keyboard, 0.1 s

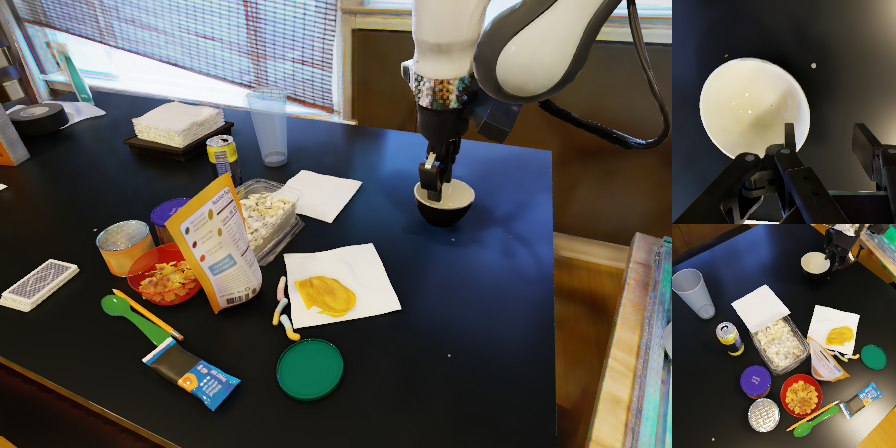R 167 342 569, 12 98 17, -48 21 -85, 45. Camera 463, -2 59 81, 100 3 0

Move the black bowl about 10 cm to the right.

> f1 w1 x1
